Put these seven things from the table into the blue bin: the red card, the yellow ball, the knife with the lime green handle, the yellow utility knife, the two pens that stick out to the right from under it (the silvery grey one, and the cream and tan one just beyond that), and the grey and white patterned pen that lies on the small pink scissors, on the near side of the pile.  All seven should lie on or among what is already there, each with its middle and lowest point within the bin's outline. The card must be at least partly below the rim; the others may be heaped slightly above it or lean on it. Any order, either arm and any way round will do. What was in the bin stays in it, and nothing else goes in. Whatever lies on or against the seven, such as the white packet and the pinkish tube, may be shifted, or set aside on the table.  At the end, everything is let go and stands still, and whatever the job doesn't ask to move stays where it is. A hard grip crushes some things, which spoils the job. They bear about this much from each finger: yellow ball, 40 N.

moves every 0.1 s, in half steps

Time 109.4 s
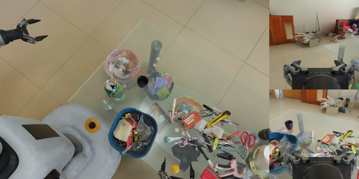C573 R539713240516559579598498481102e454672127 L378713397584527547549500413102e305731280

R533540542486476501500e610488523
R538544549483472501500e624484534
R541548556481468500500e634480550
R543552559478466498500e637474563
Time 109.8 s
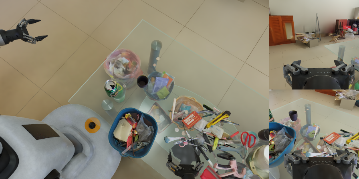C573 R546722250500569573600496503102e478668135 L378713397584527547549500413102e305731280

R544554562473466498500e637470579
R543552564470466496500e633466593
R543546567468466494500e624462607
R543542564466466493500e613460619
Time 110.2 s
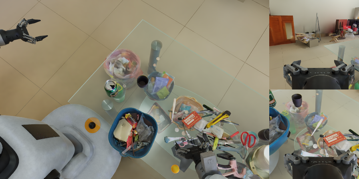C573 R554732263487583554596497529102e504661154 L378713397584527547549500413102e305731280

R544536562466468491500e597460625
R543526559467470489500e581458628
R544512555469472486500e564456624
R540504553471476487500e549460619
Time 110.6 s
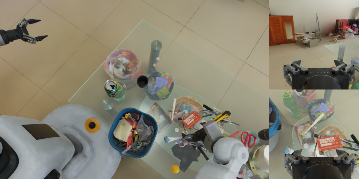C573 R561737274485594531587498549102e519654178 L378713397584527547549500413102e305731280

R534500547472480488500e537464612
R532494543477484488500e525468597
R526492535481486488500e515474579
R520492524485490491500e509482557
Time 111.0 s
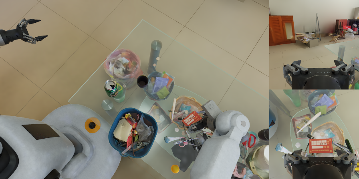C573 R567737282490599514581500559102e524648196 L378713397584527547549500413102e305731280

R512494515491494495500e505488534
R506496506e502494513
hold
hold
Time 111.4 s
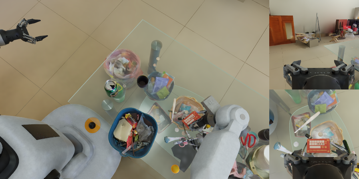C573 R568736283491599511580500560102e525647199 L378713397584527547549500413102e305731280

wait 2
R498528503502500489500
R496558507503500480500
R486566501501498484500
R487556499498498487500
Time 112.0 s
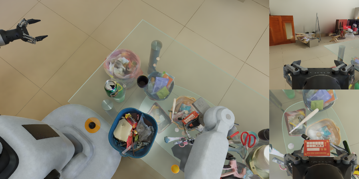C573 R568745285503599513579490560102e525649197 L378713397584527547549500413102e305731280

R494538499500498493500
R492530498
R499524497
R498524499
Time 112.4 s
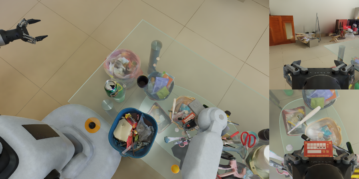C573 R567750285505599513579488561102e525651196 L378713397584527547549500413102e305731280

R500516500500500500480
R497506501500500500480
R499502502500500500485
R499500502500500500494e500492504
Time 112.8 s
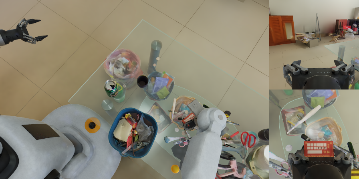C573 R567752285505599513579488560088e525651197 L378713397584527547549500413102e305731280

R499500502500500500494
R500500500498500499494
R500488500500500500504
R500474500
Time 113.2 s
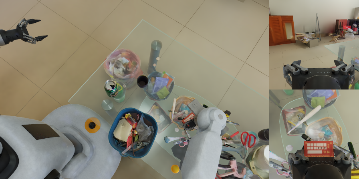C573 R567751285504599513579489561088e525650197 L378713397584527547549500413102e305731280

R499448502
R499430502
R482412498
R462404493
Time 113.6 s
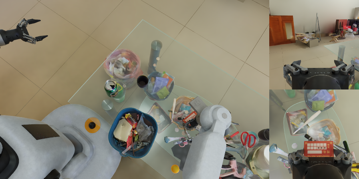C573 R564737283504599512579489560088e524646194 L378713397584527547549500413102e305731280

R449410492
R446420493
R467454496e488472481
R489482503e493478496
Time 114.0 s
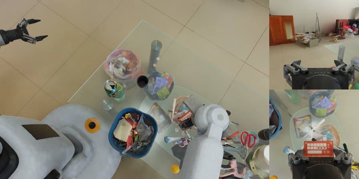C573 R556725282505599513579488560088e521642188 L378713397584527547549500413102e305731280

hold
hold
hold
hold
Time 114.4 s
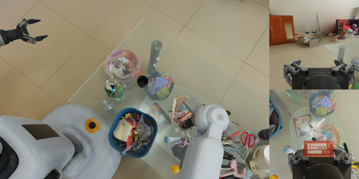C573 R557725282505599513579488560088e521641188 L378713397584527547549500413102e305731280

hold
hold
hold
R490498505500496500500e501494503
R461496518500484500500e496478507
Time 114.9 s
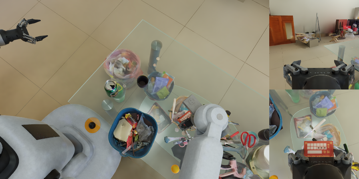C573 R555725283504599513577488562088e521639188 L378713397584527547549500413102e305731280

R420492531500470500500e493458512
R384490532501460503500e485438512
R358492516500456504500e475422510
R345496489499456506500e463410503
